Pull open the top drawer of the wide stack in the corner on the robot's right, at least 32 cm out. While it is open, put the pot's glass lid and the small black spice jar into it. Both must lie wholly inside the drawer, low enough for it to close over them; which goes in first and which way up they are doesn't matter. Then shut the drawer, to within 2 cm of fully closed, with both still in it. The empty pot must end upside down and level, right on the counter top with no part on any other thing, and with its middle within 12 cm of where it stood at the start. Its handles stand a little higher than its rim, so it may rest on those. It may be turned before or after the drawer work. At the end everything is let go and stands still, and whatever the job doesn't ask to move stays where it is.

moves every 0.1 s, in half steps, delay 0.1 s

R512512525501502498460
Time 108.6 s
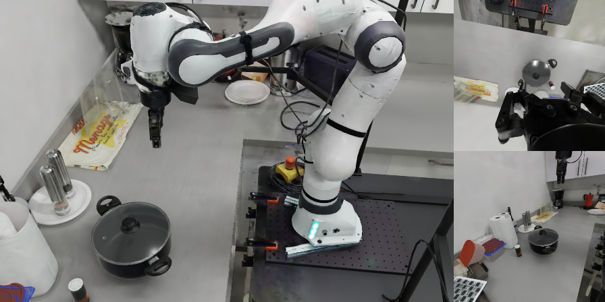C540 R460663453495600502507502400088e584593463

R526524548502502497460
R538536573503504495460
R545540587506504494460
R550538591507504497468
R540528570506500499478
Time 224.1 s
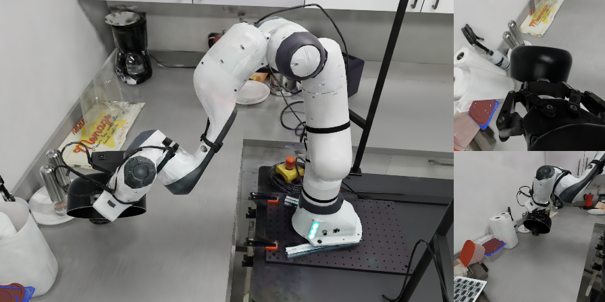C540 R422714447458577549588520543084e539602462

R494514494524446461490
R496516495524446461490
R498516496521452464490
R498518496518460466490
R512538482511474476490
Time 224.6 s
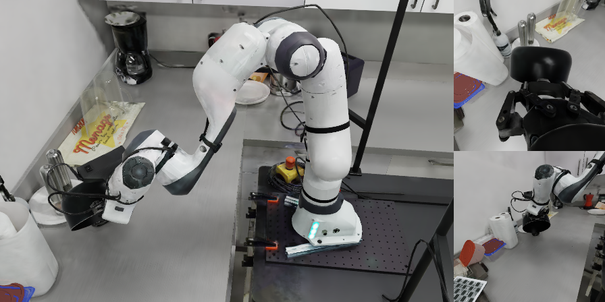C540 R422713446458577549571494570084e538602462

R526560464504486483490
R529566464499494487490
R537584455498496492490
R540596450
R546608444497500498490
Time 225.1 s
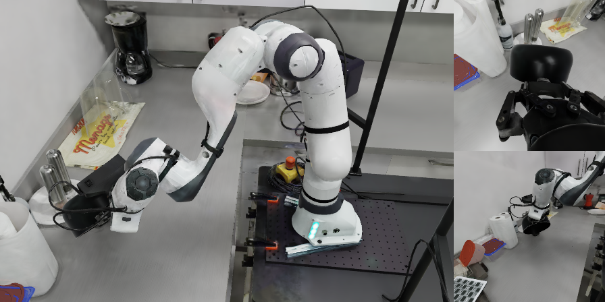C540 R425719441458576550566487574084e536603460

R538596453
R537598455497502498490
R533598457500502500490
R534604455502502501490
R528592461
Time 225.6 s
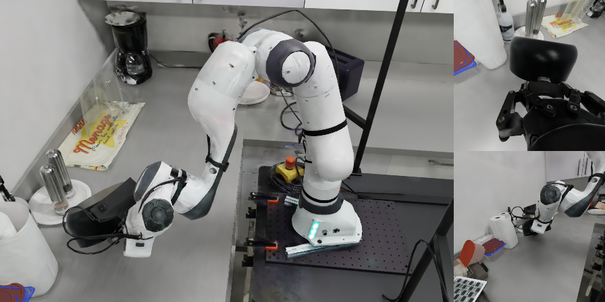C540 R432732434456573553566487574084e530607457

R527598463500502500490
R523600465501502503490e447548467
R524608463502502504490e442558461
R519594467
R517598468502502501490
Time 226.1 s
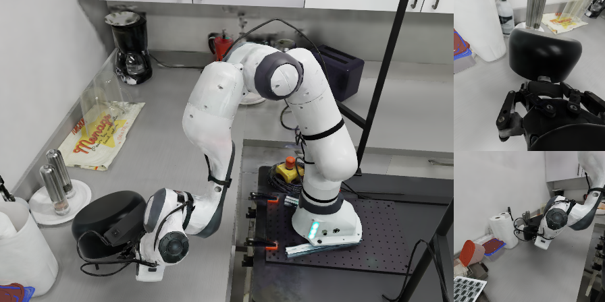C540 R437745429453568556566486574083e523614452

R513604470503502502490
R513612470505502503490
R512600472
R509598475503502499490
R507590478
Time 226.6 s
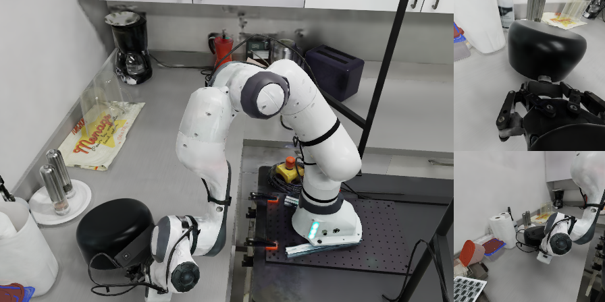C540 R440759425450564559567485573083e516622447

R505582482500502500490
R507576483500502500490
R507568486
R507556486
R508550488499500497490
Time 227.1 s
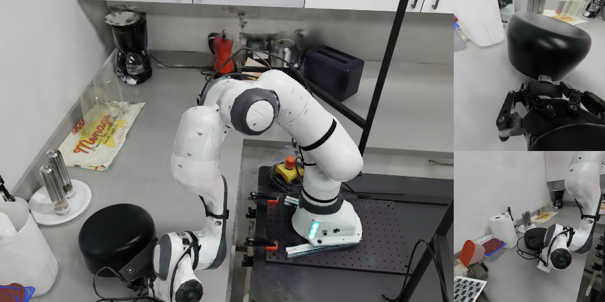C540 R440768424449561560568485572083e511630443

R507546490
R507544490
R509544489
R509546489499500497490
R511544491
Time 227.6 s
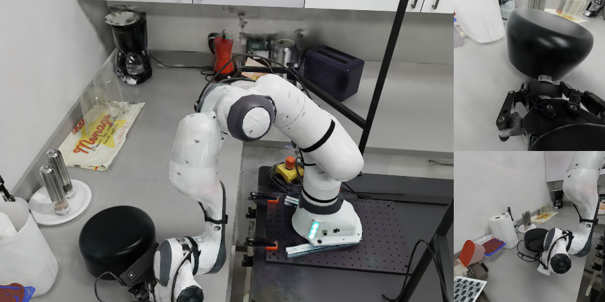C540 R440771424449561561568485572083e509633441

R511538491
R511534491
R510528492
R510526492
R510526492
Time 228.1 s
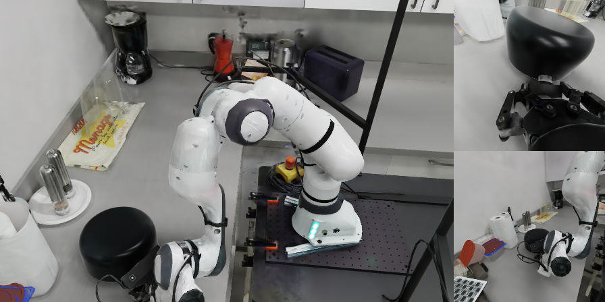C540 R440773423448560561568485572083e509635441

R510526492
R510524492
R510520492
R509514494
R506508494
R504502498
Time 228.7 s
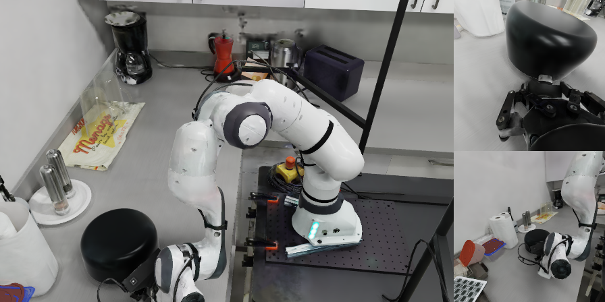C540 R441776423449561561567484572083e508637440

hold
hold
hold
hold
hold
R501496503
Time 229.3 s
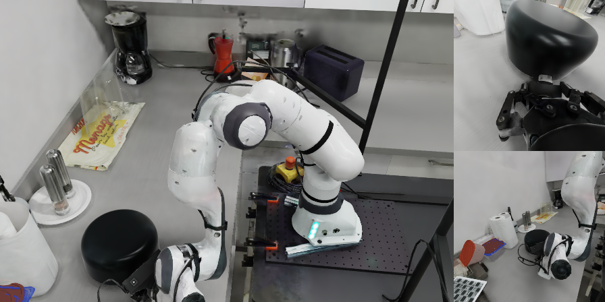C540 R441776422449561560567485572083e508637440

R501496503
R501496503500502500514
R501496503500502500505
R501496503500502500505
R502498504
R507504504
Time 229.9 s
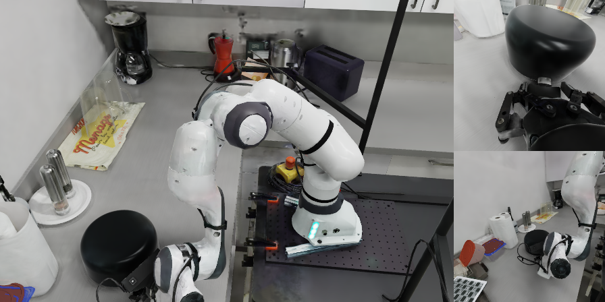C540 R440775422449561560568486572088e508636440

R509510504
R509510504
R507510504
R505508503
R502506501
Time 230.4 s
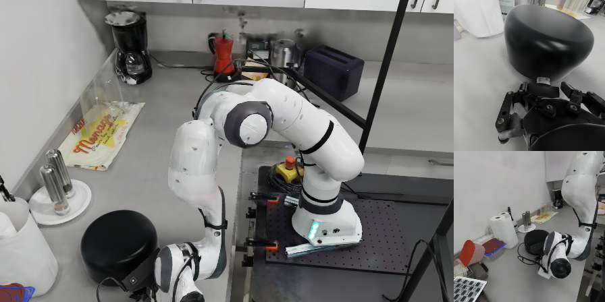C540 R441775422449561561568485572088e508636440

R500506500
R499506502
R507482493
R513458484
R518428476
R520400473
R520366480
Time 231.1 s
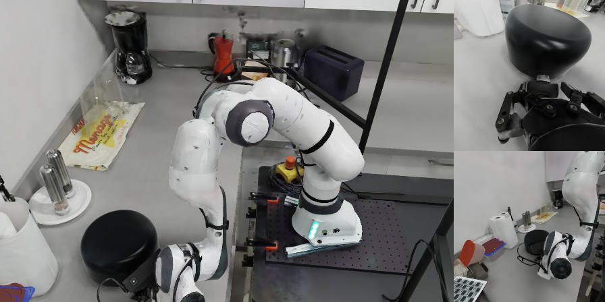C540 R443772419451563560568485572088e511632440

R519340489
R518336498
R517340504
R517372511506498502500
R514400514506498502500
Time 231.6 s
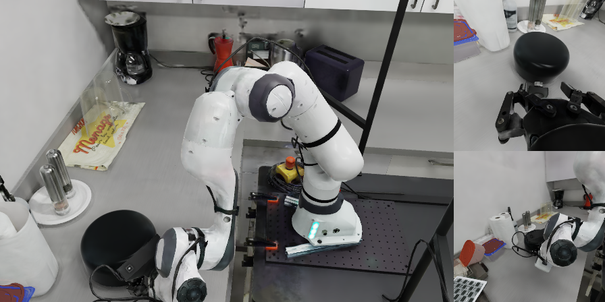C540 R444748414450563559568486572088e520619443

R513438516
R512462515
R509478511
R508482510
R504482508
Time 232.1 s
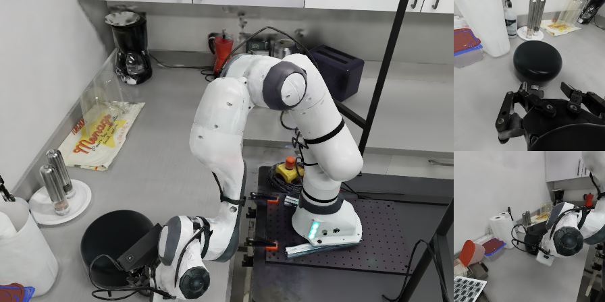C540 R445742416450563560568486572088e525614444

R503480507
R503480507
R502484504
R503490502
R502496501
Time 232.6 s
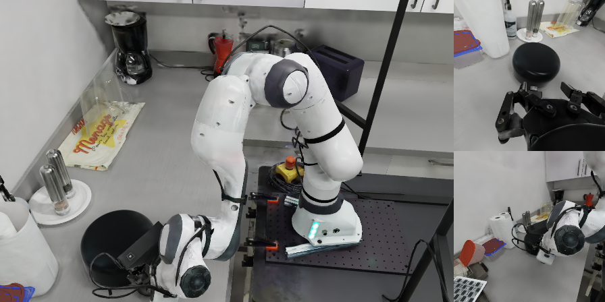C540 R446740416450562561568485572088e526613445

hold
hold
hold
hold
hold
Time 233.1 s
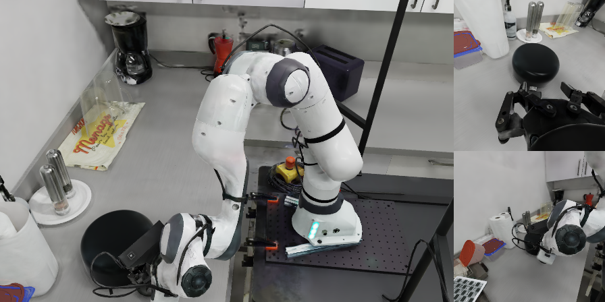C540 R446739416449561561568485572088e526613445

hold
hold
hold
hold
hold
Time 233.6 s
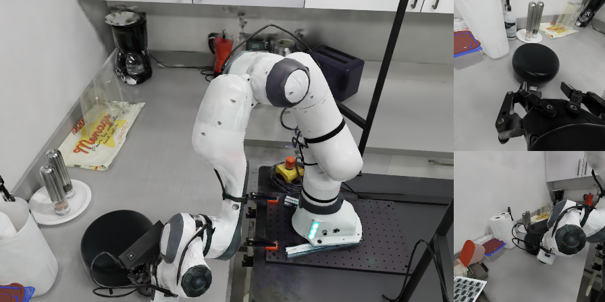C540 R446739416449561561568485572088e526613445

hold
hold
hold
hold
hold
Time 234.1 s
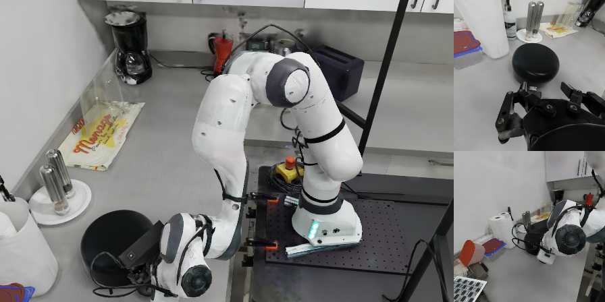C540 R446739416449561561568485572088e526613445

done
